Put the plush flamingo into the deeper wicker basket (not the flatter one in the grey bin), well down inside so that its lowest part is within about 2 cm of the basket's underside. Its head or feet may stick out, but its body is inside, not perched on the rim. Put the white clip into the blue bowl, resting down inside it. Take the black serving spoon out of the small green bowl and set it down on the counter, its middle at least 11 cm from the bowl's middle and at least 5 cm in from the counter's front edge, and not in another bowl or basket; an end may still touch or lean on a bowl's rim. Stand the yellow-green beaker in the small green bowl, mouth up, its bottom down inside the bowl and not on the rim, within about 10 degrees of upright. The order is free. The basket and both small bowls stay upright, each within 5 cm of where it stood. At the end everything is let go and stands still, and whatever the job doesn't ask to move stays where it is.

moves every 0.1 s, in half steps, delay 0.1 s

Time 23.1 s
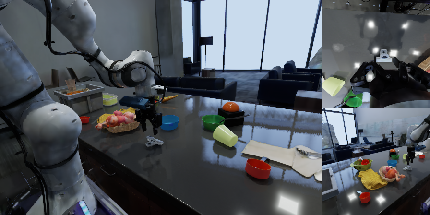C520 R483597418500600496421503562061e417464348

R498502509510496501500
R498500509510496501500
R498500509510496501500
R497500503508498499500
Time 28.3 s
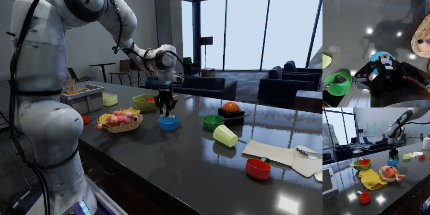C520 R501593457486597482420499559032e443473384

R509494502492504504490
R501490493493504502490
R499492489493504502490
R499494489493504502490
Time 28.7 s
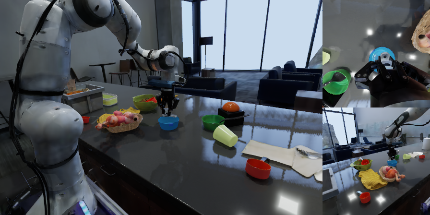C520 R503593460485597481420499559032e445476388

R501496490
R504500493
R504502495
R505502497
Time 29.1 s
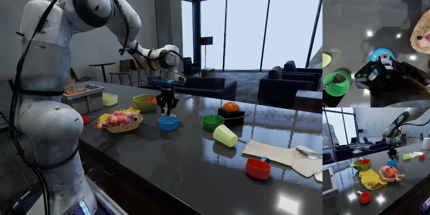C520 R502592459483596479421499561032e445476388

R505502497
R505500497
R505500497
R503500497
